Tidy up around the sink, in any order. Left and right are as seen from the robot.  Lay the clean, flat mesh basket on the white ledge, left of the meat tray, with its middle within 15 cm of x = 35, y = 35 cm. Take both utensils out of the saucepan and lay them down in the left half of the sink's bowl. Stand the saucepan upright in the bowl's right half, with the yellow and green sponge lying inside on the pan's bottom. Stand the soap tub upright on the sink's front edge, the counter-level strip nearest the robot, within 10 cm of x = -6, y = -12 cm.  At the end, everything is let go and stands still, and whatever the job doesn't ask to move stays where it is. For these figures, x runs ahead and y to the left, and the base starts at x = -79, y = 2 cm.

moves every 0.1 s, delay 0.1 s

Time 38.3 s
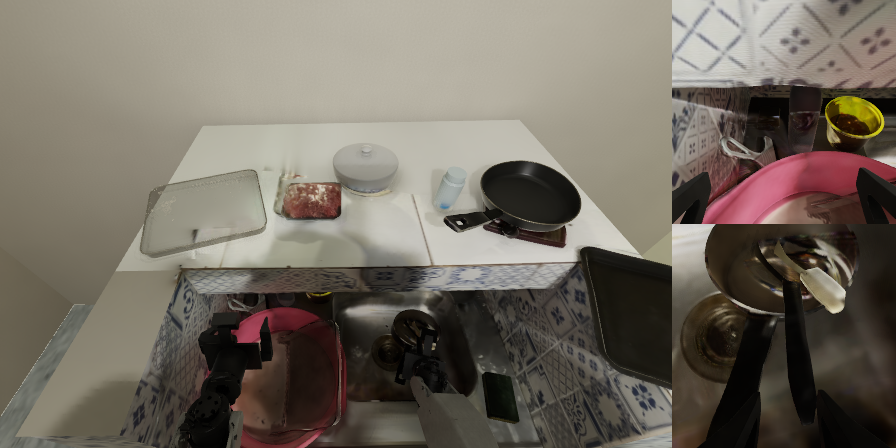C546 R561727328515584552597499474035e574652197 L451654325498535593600500502089e460644166 E500547

R506502496497496501500
R508502496497496500500
R508503496497496500500
R508501497498496501500e522498502
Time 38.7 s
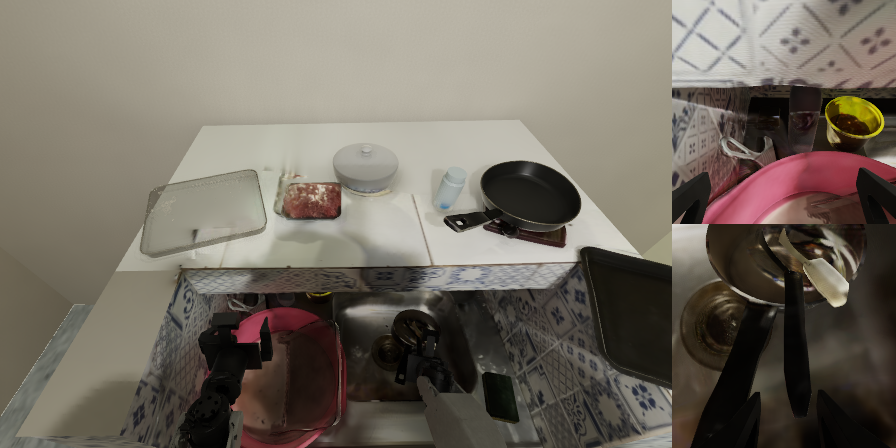C546 R562727326510587549598499480035e578652197 L451654325498535593600500502089e460644166 E500547

R506501498498497501500e521498503
R506501499
R503501499
R498501499
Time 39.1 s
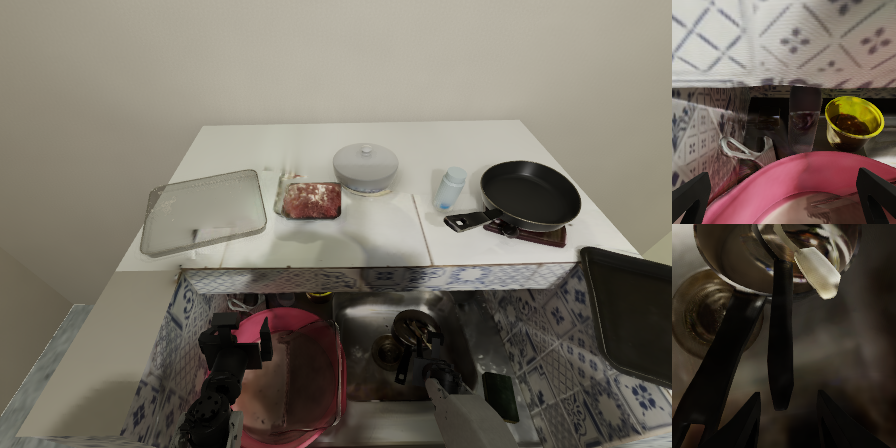C546 R565728324508588547599500483035e584651197 L451654325498535593600500502089e460644166 E500547

R498501499
R498501499
hold
hold
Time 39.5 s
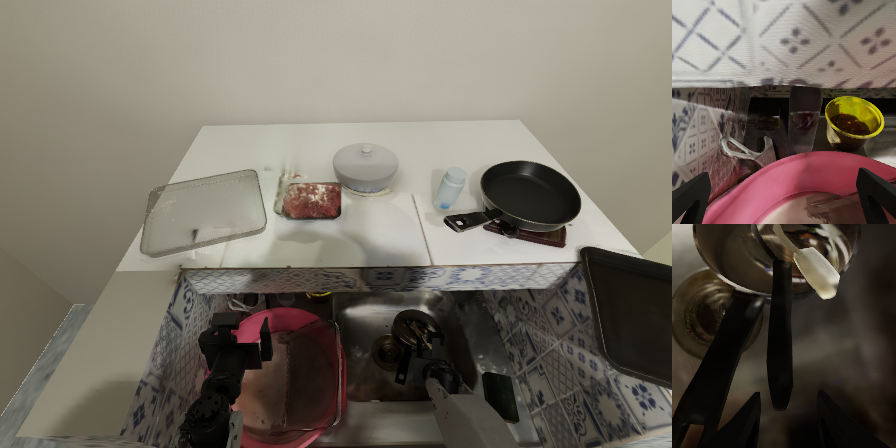C546 R565728324508588547599500483035e584652197 L451654325498535593600500502089e460644166 E500547

hold
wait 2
R501509505495500501500
R502518510490501502500
R501520515492501501500
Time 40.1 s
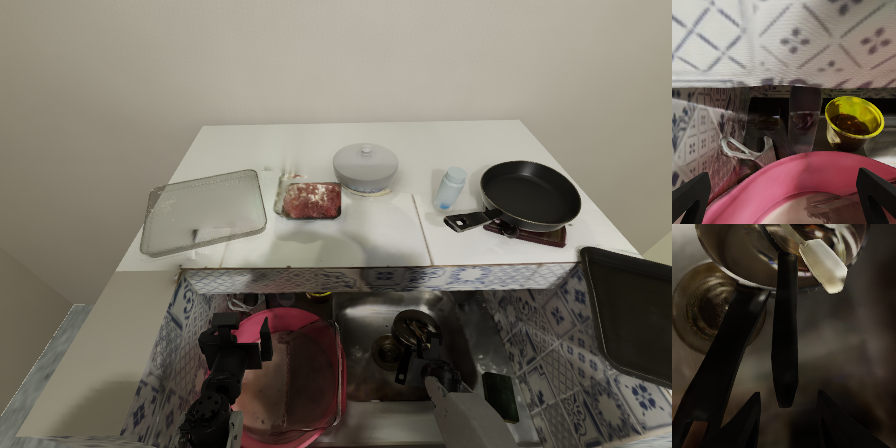C546 R564731324507590543599500484035e584652199 L451654325498535593600500502089e460644166 E500547

R503519516496501500500e503501529
R503518510e509499520
R505516507
R508508505500501499465
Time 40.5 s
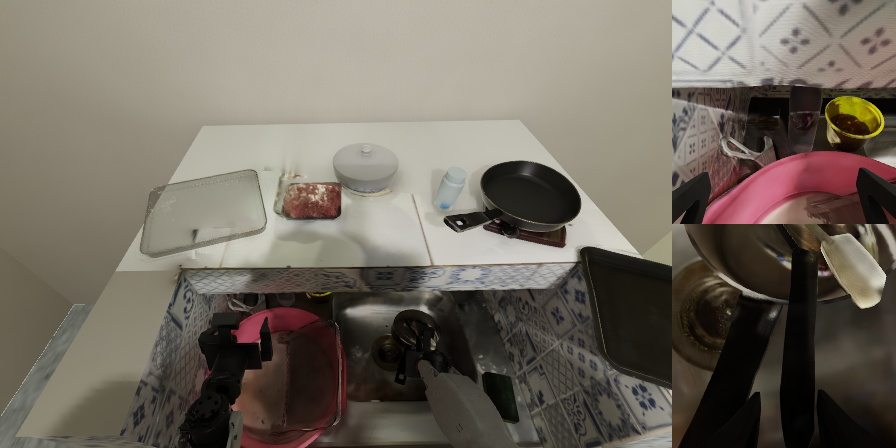C546 R562737330505593537599501483035e583652209 L451654325498535593600500502089e460644166 E500547

R505504500500500500465
R502501500500500500480
R503501500500500499480
R503501499500500499480
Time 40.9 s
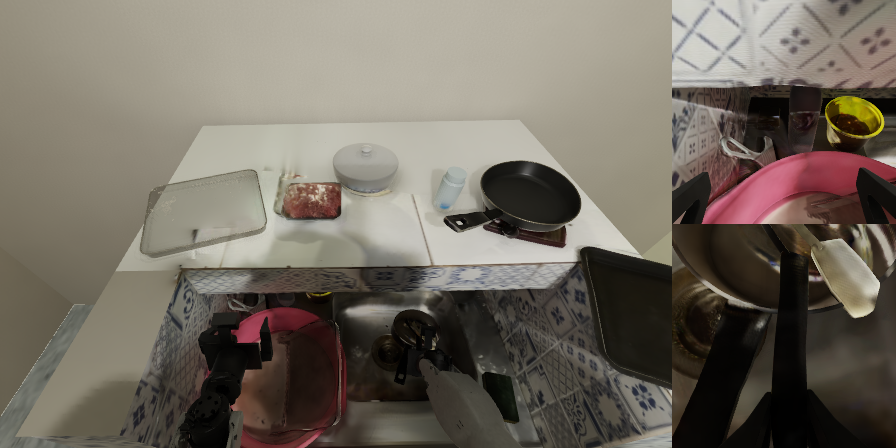C546 R564739331506593537599501483021e583652211 L451654325498535593600500502089e460644166 E500547

R501496495503500499490
R500492490505500499490
R499485487508500498490
R498478488510500497490e515497474
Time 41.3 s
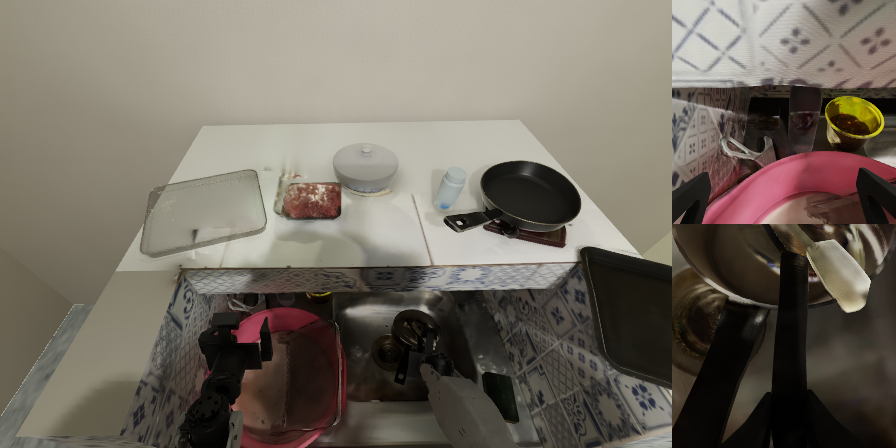C546 R564737329507591541598501482021e585652207 L451654325498535593600500502089e460644166 E500547

R497471492512500497490e516496474
R498467495513500498490
R502479498508501498490
R502494498
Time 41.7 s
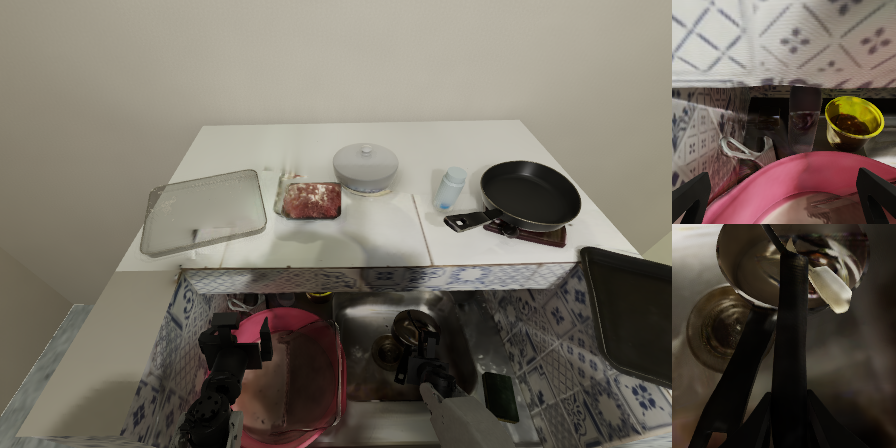C546 R562725326509583555599501483021e589651198 L451654325498535593600500502089e460644166 E500547

R501501499
hold
hold
hold
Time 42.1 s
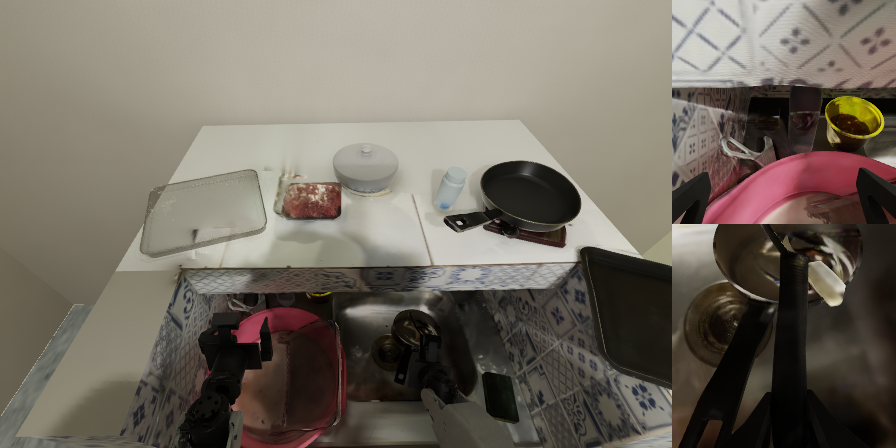C546 R562726324510583555598500482021e589651196 L451654325498535593600500502089e460644166 E500547

hold
R490499505500498500490
R479499509500496500490
R469498514500496500490
R463497516500495500490
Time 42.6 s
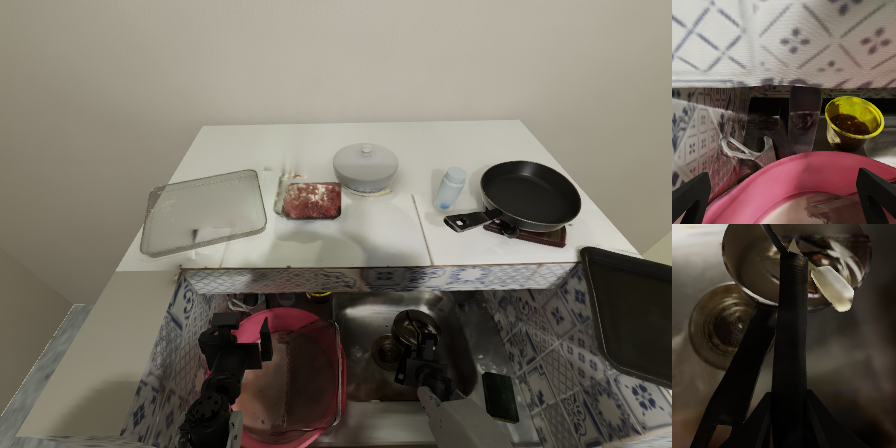C546 R559726326509583555599499485021e588651198 L451654325498535593600500502089e460644166 E500547

R465497515500496501490
R468498516500496501490
R467500516499496500490
R469499516500496500490
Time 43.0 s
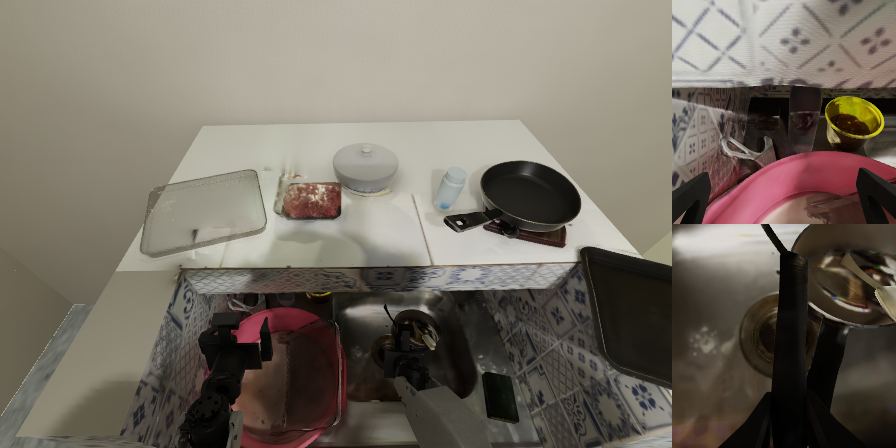C546 R545725332505583556600500492021e582652205 L451654325498535593600500502089e460644166 E500547

R467504515500496501490
R467511513499495500490
R471511513499496500490
R477517512
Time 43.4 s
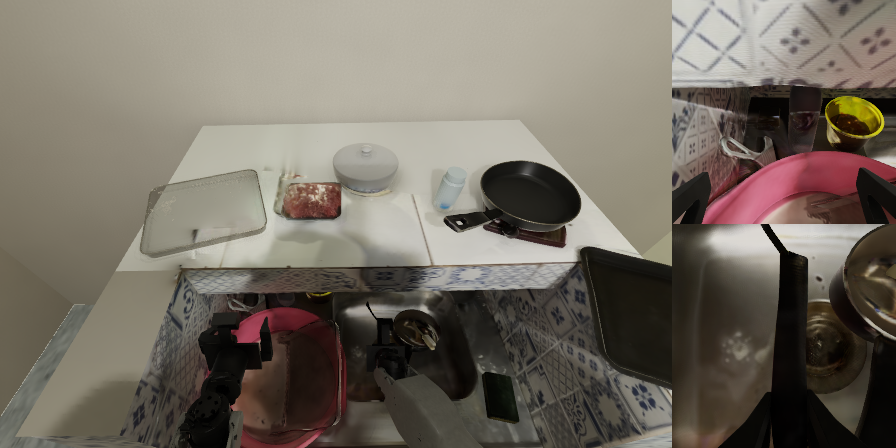C546 R532728336502584554600499498021e576653212 L451654325498535593600500502089e460644166 E500547

R480526509500498501490
R484523507
R491526503
R495533501
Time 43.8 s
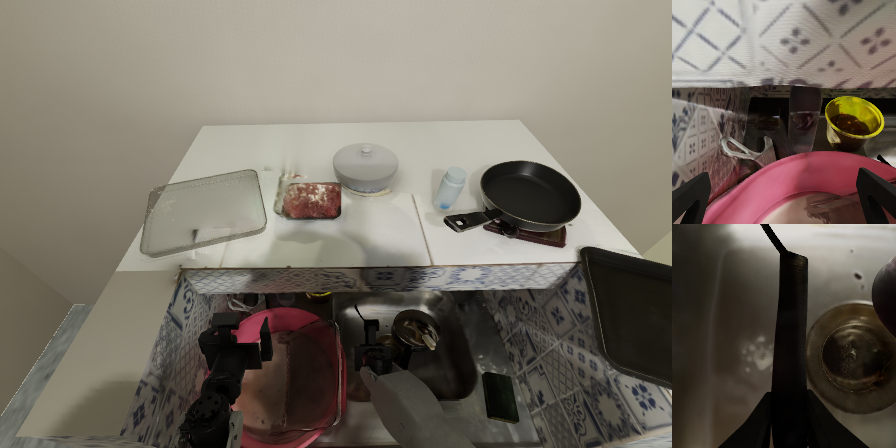C546 R526737339500584554600500500021e571653219 L451654325498535593600500502089e460644166 E500547

R496525501
R496523501
R496524502
R494520505
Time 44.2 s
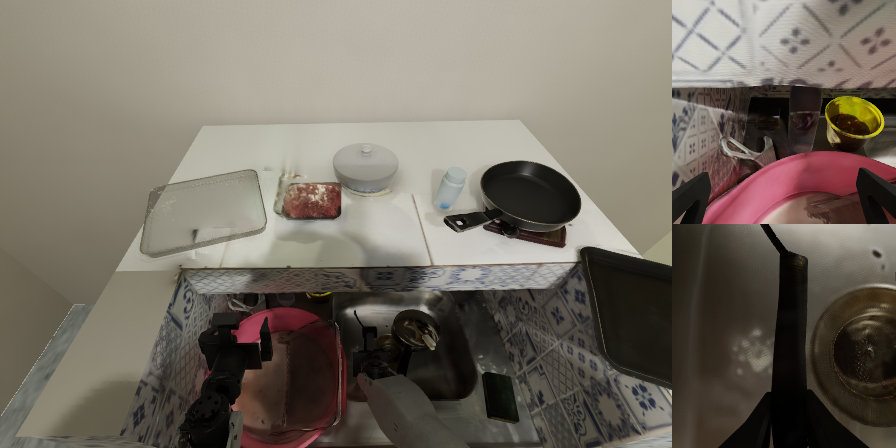C546 R525748339500584554600499500021e568652223 L451654325498535593600500502089e460644166 E500547

R495516505
R498506505501500500518
R498499506501500500518
R499498504501500500516
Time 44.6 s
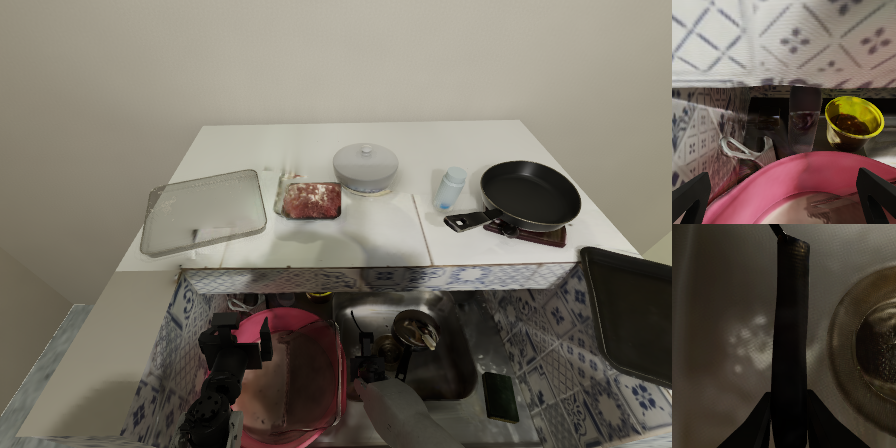C546 R524755338500585553600499501028e565652226 L451654325498535593600500502089e460644166 E500547

R499499502
hold
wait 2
R500488499500500500505
R500475498500500500505
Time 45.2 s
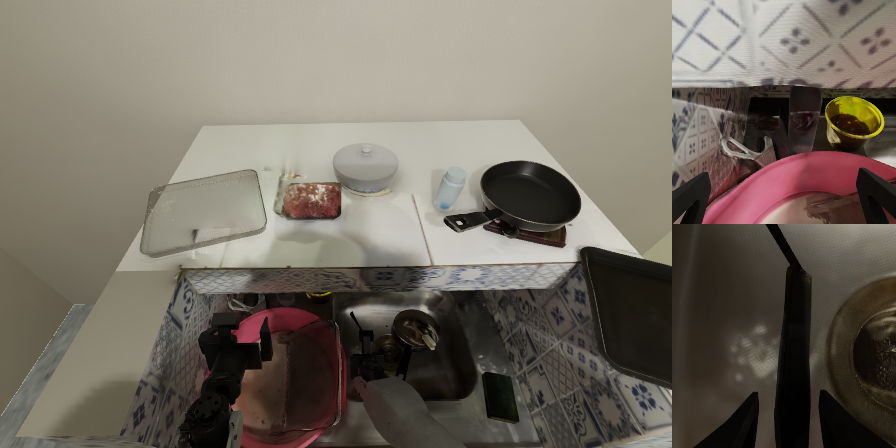C546 R523753339500584554600499501038e565652226 L451654325498535593600500502089e460644166 E500547

R501457498
R504450495
R506450491
R504449490
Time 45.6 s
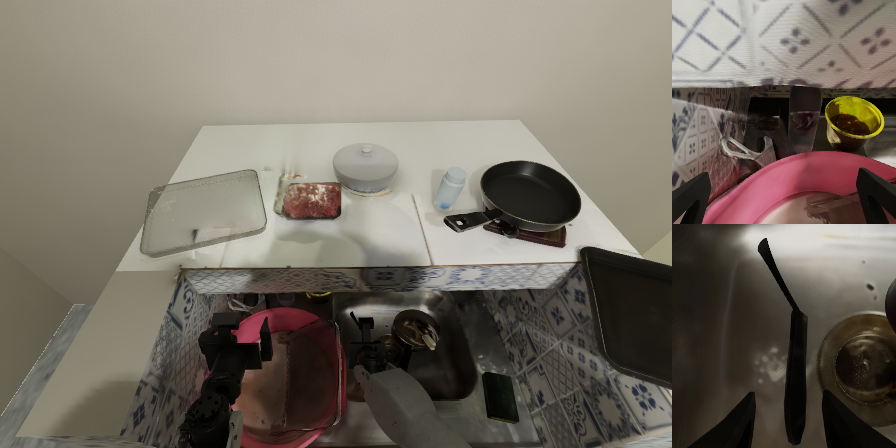C546 R522734341500583556600499501041e569653220 L451654325498535593600500502089e460644166 E500547

R502470494e502501484
R500490497e498501493
R501504496
R500504497
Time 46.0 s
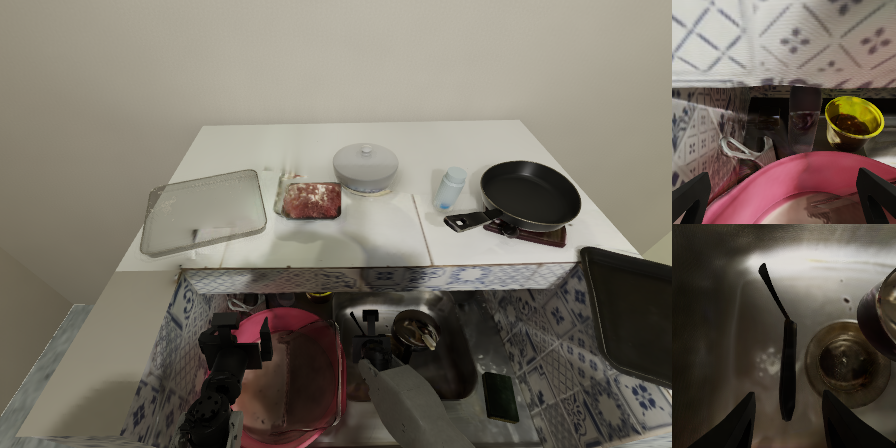C546 R524722340500583556600500500041e571653215 L451654325498535593600500502089e460644166 E500547

R501503498
R500502498
hold
hold
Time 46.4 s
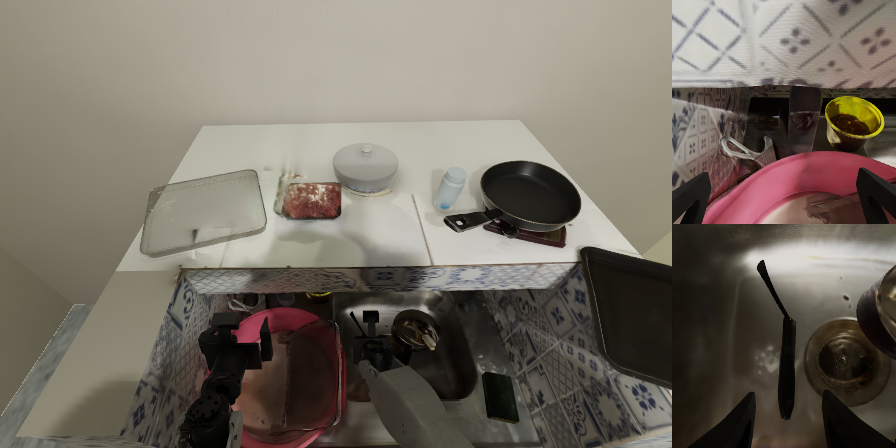C546 R524723340500583556600500500041e571653215 L451654325498535593600500502089e460644166 E500547

R504501501e502500500
R512503506501497499500e505500501
R524505512502494498500e510500503
R540507517503493497500e516499504
R553510519503492495500e522499505
R560511517501491494500e524498506
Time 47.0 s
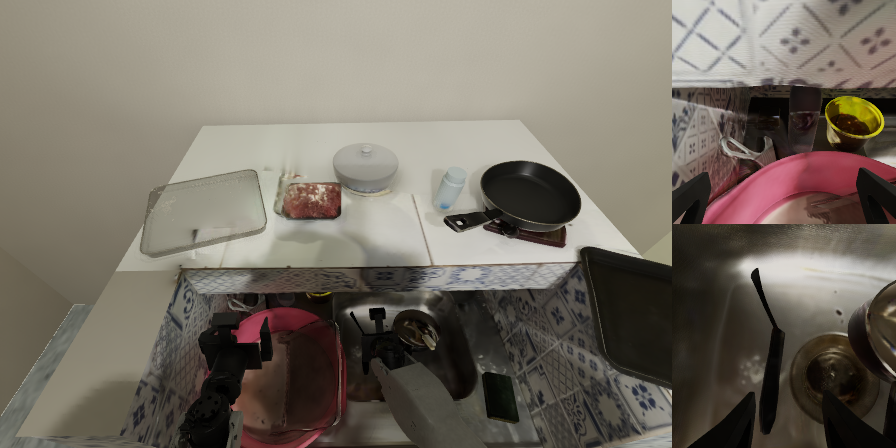C546 R532725344495581558600499510041e574653215 L451654325498535593600500502089e460644166 E500547

R561511514499490494500e524498506
R562510511499489494500e524497506
R561510506497490494500e524497505
R558508503496492495500e522496505
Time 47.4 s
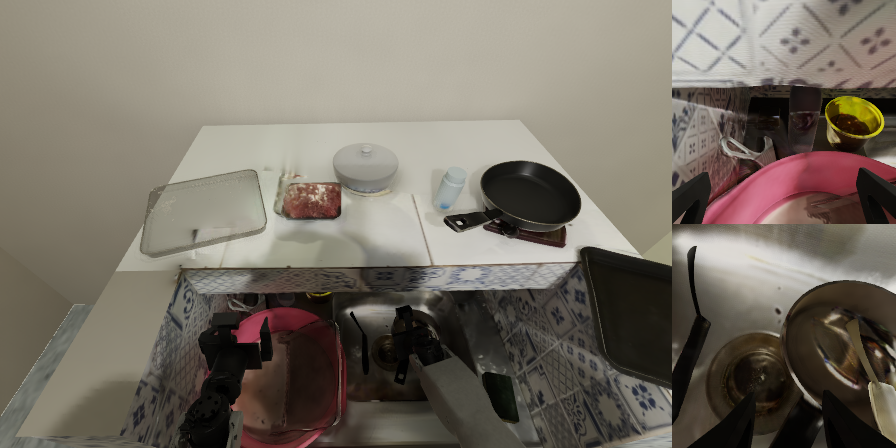C546 R555730348492582556596492525041e583652217 L451654325498535593600500502089e460644166 E500547

R550506501496493496500e519497505
R538503501497495496500e514497504
R524502500498497497500e509498503
R509500501e504499502
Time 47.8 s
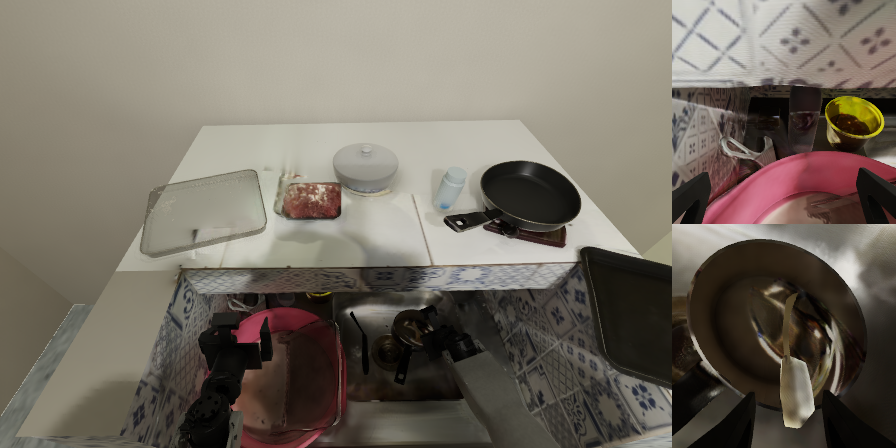C546 R574733348493586551593488534041e590651218 L451654325498535593600500502089e460644166 E500547

hold
hold
hold
hold
hold
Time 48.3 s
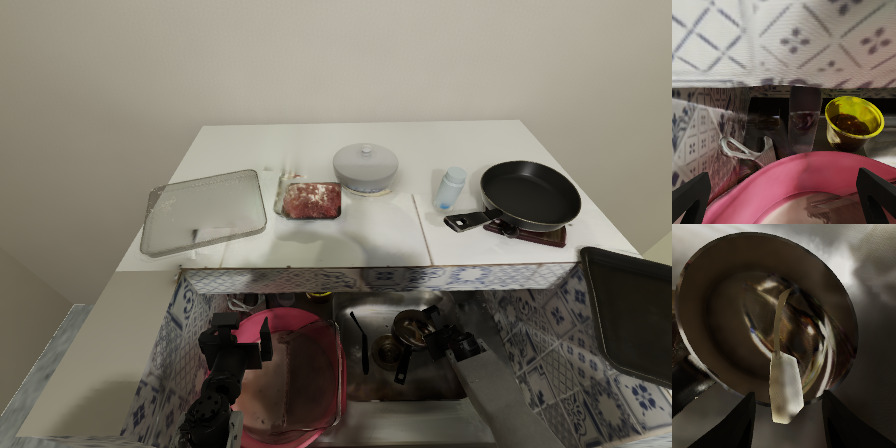C546 R576733348493586551593488535041e591651218 L451654325498535593600500502089e460644166 E500547

hold
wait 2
R501507501495504499500
R501514502491507497500
R498518506491508497500
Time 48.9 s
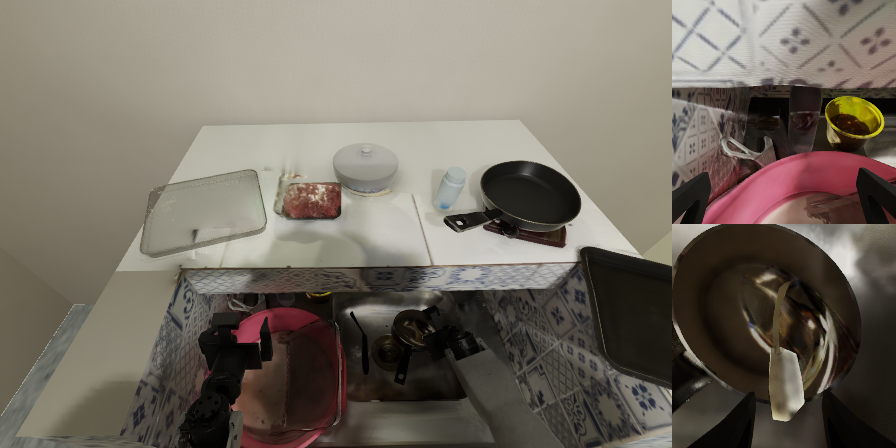C546 R576735347495589546594488533041e589651220 L451654325498535593600500502089e460644166 E500547

R496519510492507498500
R497518509495504499500
R500515507
R501509503500500500460
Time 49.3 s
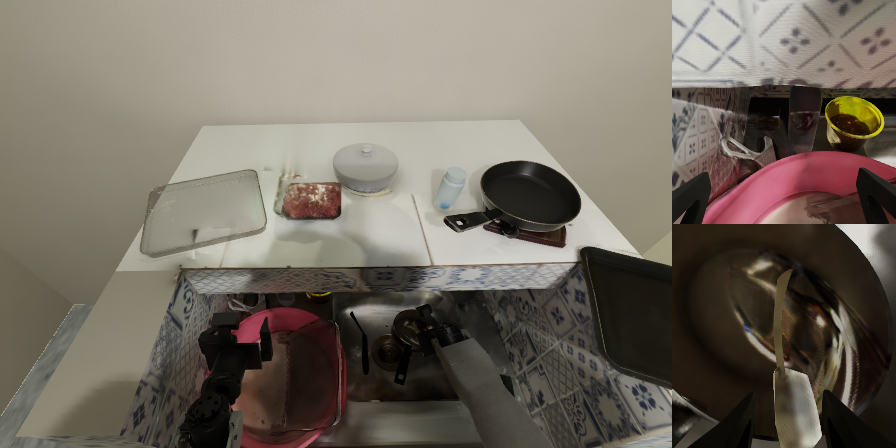C546 R574742351500593538596489527041e582651229 L451654325498535593600500502089e460644166 E500547

R503503501500500500460
R502502498500500500473
R502502498500500500477
R502502498500500500477
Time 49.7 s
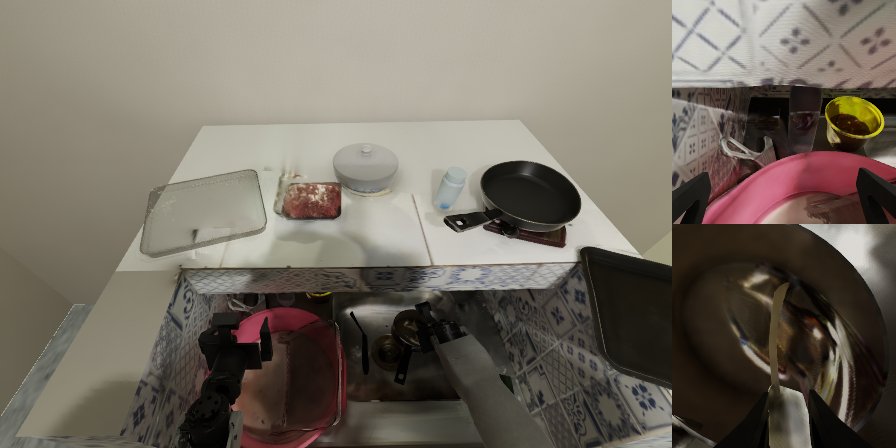C546 R575742352500592539596488527024e582650231 L451654325498535593600500502089e460644166 E500547

R503502498500501500477
R503498493502500500490
R503494488505499501490
R503489484507499502490
R502483487510499503490
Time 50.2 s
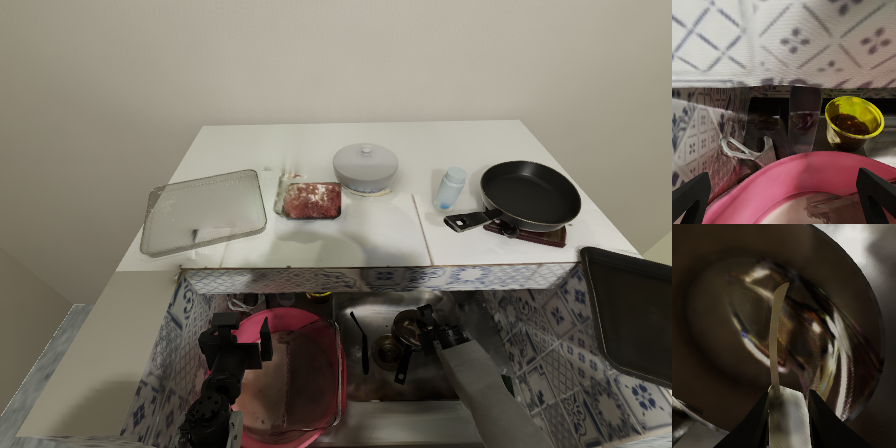C546 R575741350499591542595488527024e583651226 L451654325498535593600500502089e460644166 E500547

R499475492512499504490
R497473494513499504490
R498483496508499502490
R499495498
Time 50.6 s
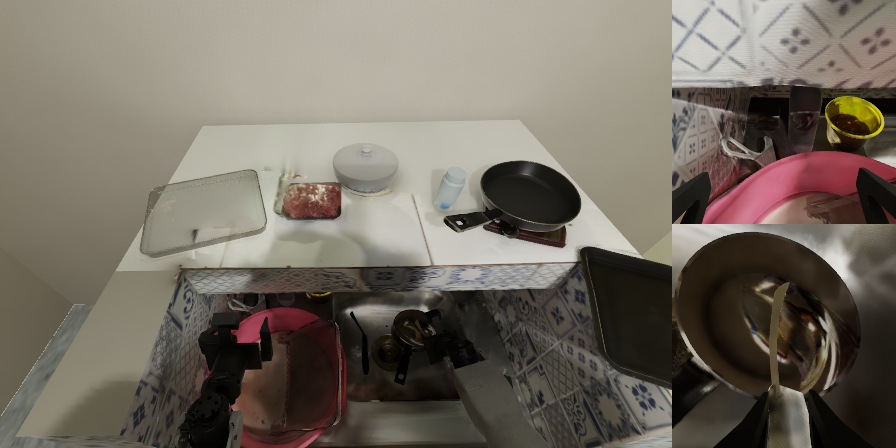C546 R575733346494583556596488527024e586652214 L451654325498535593600500502089e460644166 E500547

hold
R500497504
R500497504
R500496504
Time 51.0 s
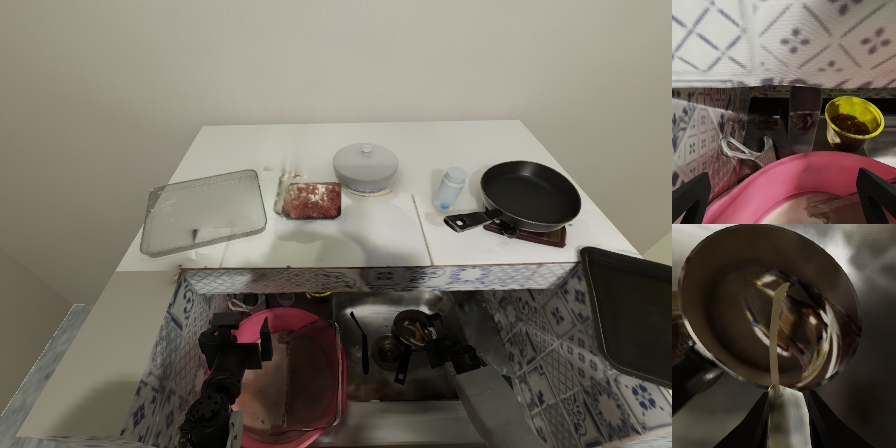C546 R575734344494583556596488527024e587652212 L451654325498535593600500502089e460644166 E500547

R500497503
R500498502
hold
hold
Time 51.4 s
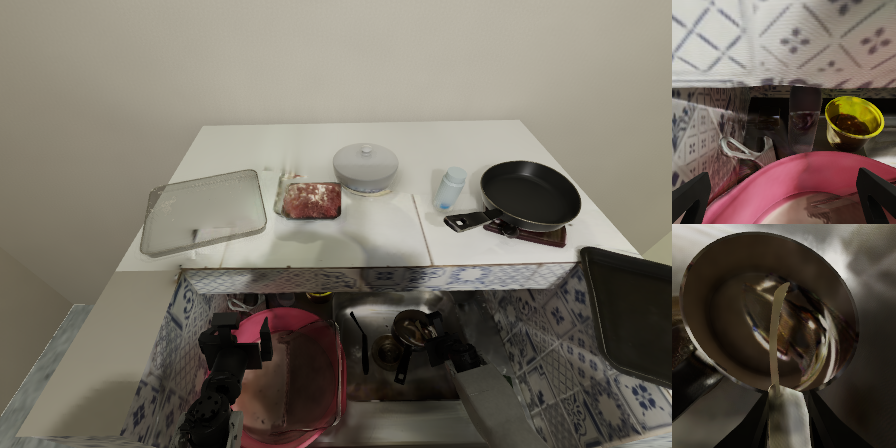C546 R575733345494582556596488527024e586652212 L451654325498535593600500502089e460644166 E500547

R488500503500502501490
R476499506500504502490
R462499508500505504490
R453499509500505506490
R455499508500504505490
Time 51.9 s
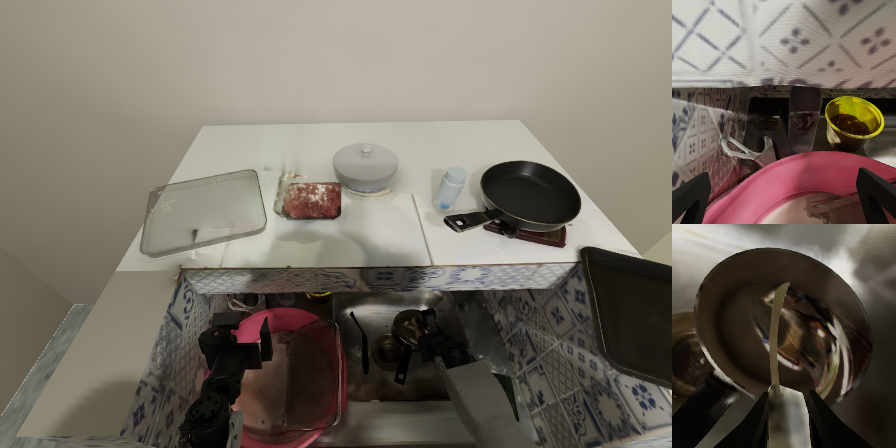C546 R568732347496582557597490521024e579653214 L451654325498535593600500502089e460644166 E500547

R458499509500505504490
R460501509500505504490
R460503508500505504490
R459507508500505505490
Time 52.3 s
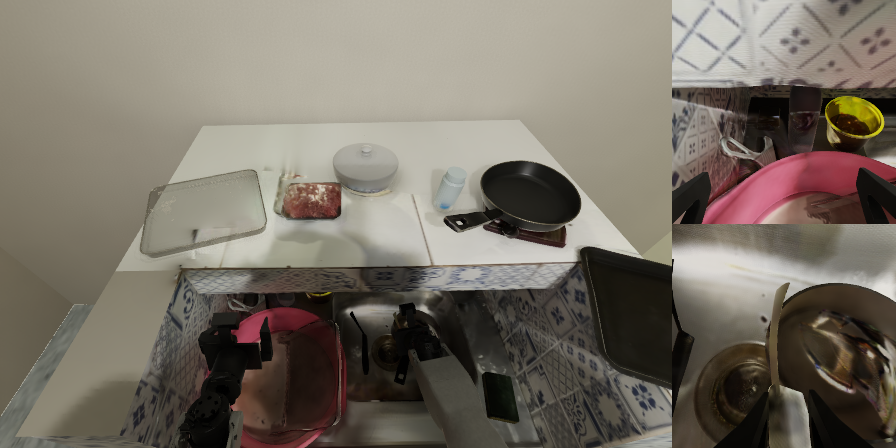C546 R553731351496582558599494515024e567653217 L451654325498535593600500502089e460644166 E500547

R460511508500504504490
R465512507500504504490e483497515
R473520505500503503490e492497517
R482529504
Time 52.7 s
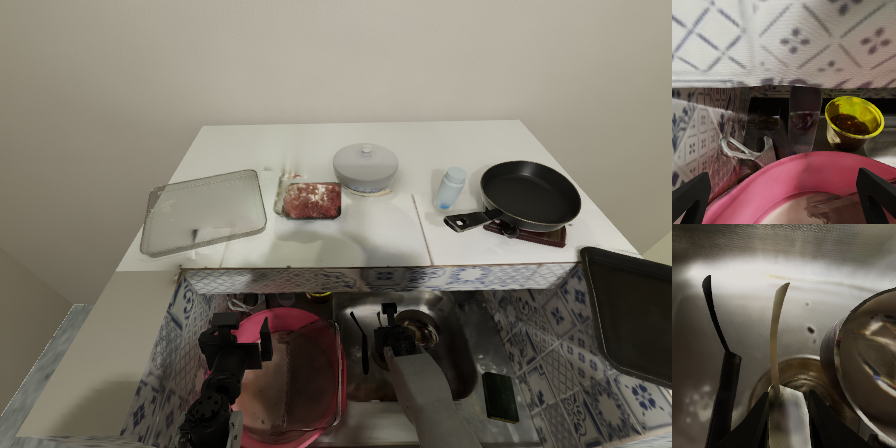C546 R538736354495581558600500508024e557652222 L451654325498535593600500502089e460644166 E500547

R493527503
R495526501
R495529500
R493523502e502497519
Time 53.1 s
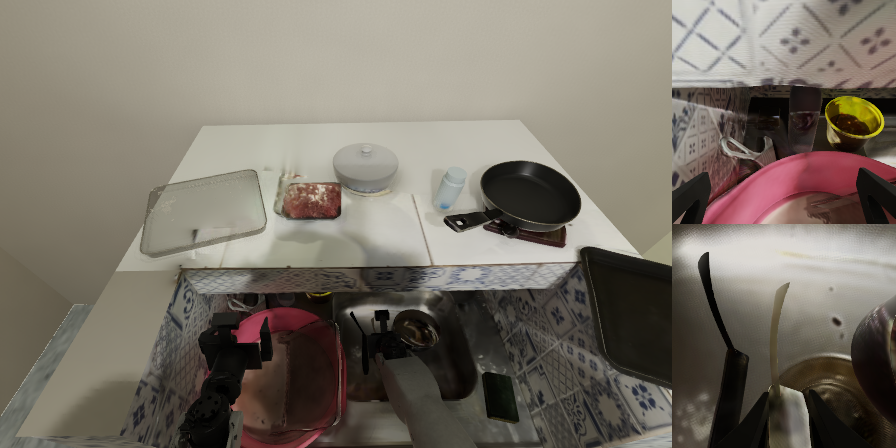C546 R536748354496581558600500507024e556651229 L451654325498535593600500502089e460644166 E500547

R494518502e504497517
R498512499499500500515
R503507497499501500515
R502504497499500500513
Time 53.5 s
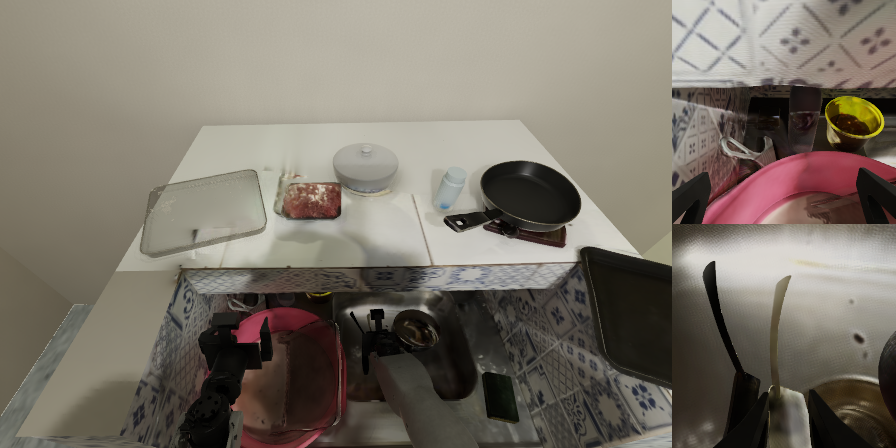C546 R533751358495580560600500507030e556649235 L451654325498535593600500502089e460644166 E500547

R499504495
R500504496
R500503496
R500503497
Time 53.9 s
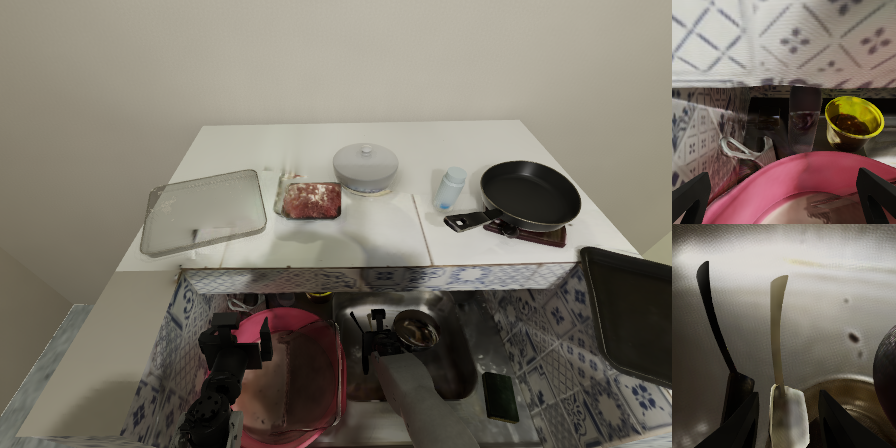C546 R534751357496580560600500507037e556649235 L451654325498535593600500502089e460644166 E500547

R500491496
R501479496
R502465493
R504457492
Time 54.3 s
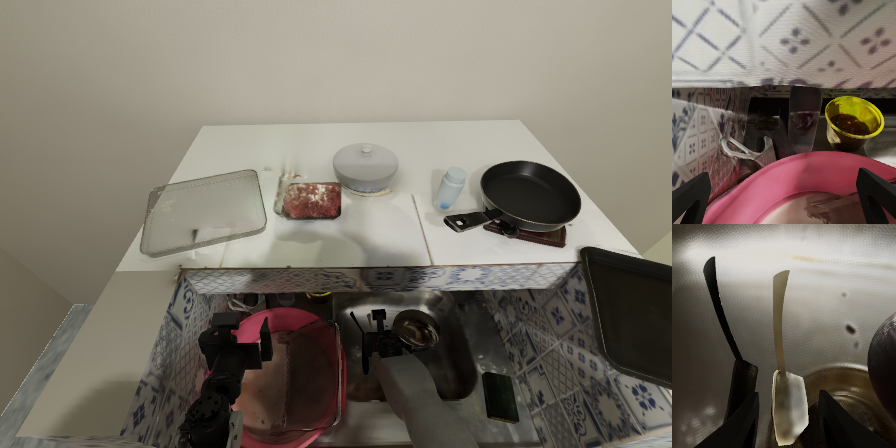C546 R534747355496581558600500507037e557650230 L451654325498535593600500502089e460644166 E500547

R505453489502500500540e519507467
R506453486502500500540e521506468
R510454484502500500539
R511454484502501500520
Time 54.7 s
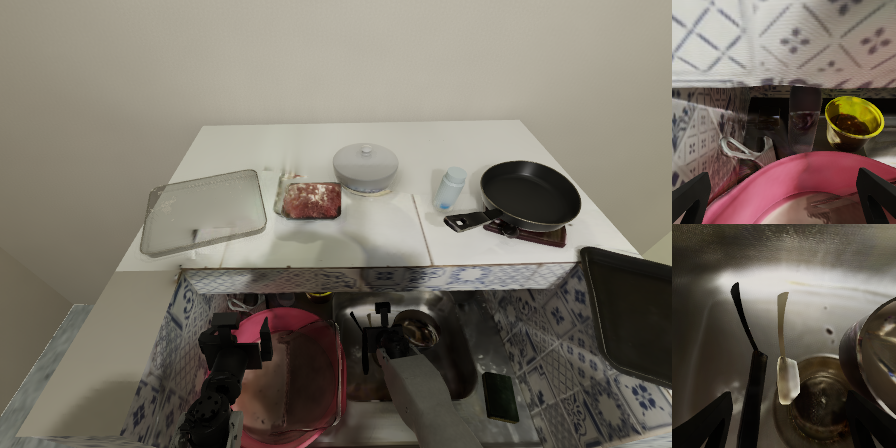C546 R535728351495580559600500507076e563653218 L451654325498535593600500502089e460644166 E500547

R507454483502500500509
R506454483
R504472490e512500486
R502491496e509500495
